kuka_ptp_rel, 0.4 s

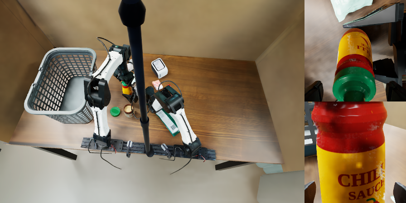R joints 42 139 61 74 -27 -1, 365 175 64, 37 93 -7, 93 -37 -1, 85. L joints -11 114 107 -84 -1 19, 365 179 158, -2 0 -100, -53 -85 1, 63. Camera -194 -28 988, 47 3 -88, 9 -100 2

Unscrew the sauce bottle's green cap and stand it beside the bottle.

R: PTP_REL {A1 0.02, A2 -0.26, A3 -0.04, A4 -0.55, A5 0.04, A6 -0.40}
R: GRIP(45.2)
L: PTP_REL {A1 0.00, A2 0.51, A3 0.72, A4 -0.67, A5 0.04, A6 0.14}
L: GRIP(58.8)
